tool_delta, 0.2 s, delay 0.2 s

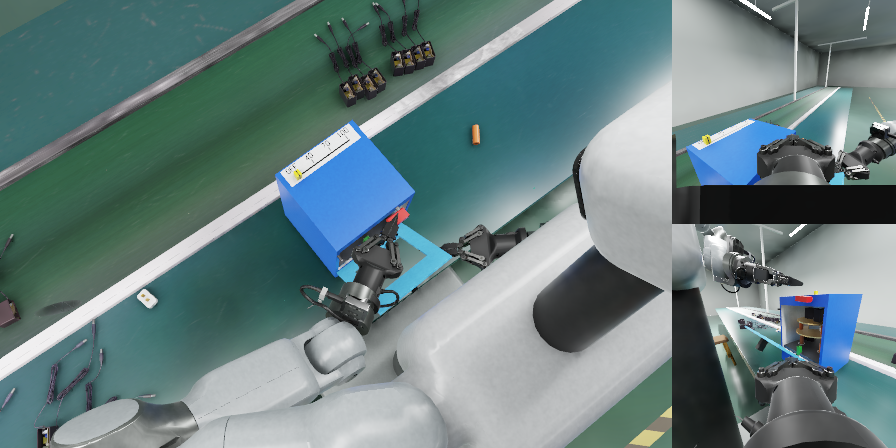R 217 1109 270, -97 26 -2, -2 1 100, 0. L 123 953 297, 39 26 88, 92 -1 -40, 0. Camera 1242, 1 96 28, 100 -1 0

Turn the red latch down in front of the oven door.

R536524512497505499500 L500500500500500500500
